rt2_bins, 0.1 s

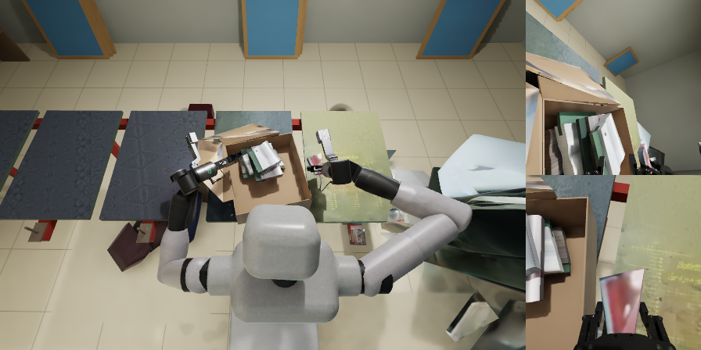R 459 -164 124, 53 11 -84, 18 -98 -1, 52. L 478 146 178, 63 -70 -35, -8 -50 86, 35. Camera -112 46 1099, 48 1 -88, 1 -100 -1

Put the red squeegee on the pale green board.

0 130 127 125 128 127 128 215 128 128 128 129 127 126 147
